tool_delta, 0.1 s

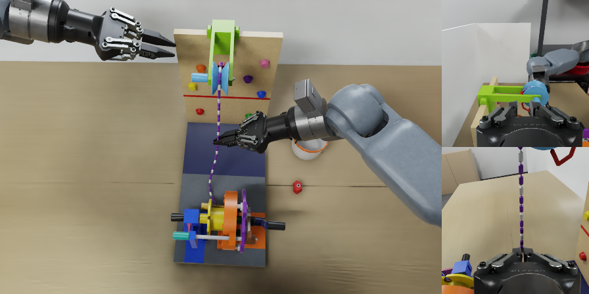R -10 719 371, -86 50 4, 12 14 98, 4. L -92 504 443, 94 33 -3, -3 0 -100, 21. Camera 913, 0 90 45, 100 0 0

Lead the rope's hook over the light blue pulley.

R503500499500500500496 L489518473499499500499
